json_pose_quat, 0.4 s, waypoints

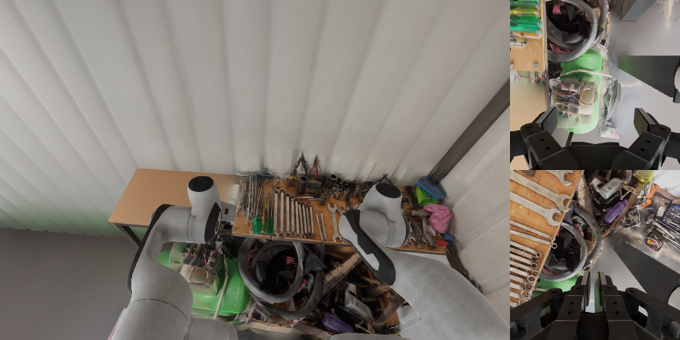R 373 -286 267, -1 -1 -100, -90 -44 2, 11. L 327 249 304, 0 -1 -100, -100 -1 0, 85. Camera -63 76 1146, 66 5 -75, 8 -100 1
{"right": {"position": [0.373, -0.286, 0.267], "rotation": [0.007, 0.848, -0.530, -0.004], "gripper": 0.011}, "left": {"position": [0.327, 0.249, 0.304], "rotation": [0.003, 0.712, -0.703, 0.002], "gripper": 0.085}}

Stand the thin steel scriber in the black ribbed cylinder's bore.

{"right": {"position": [0.452, -0.335, 0.233], "rotation": [0.010, 0.959, -0.282, -0.007]}}
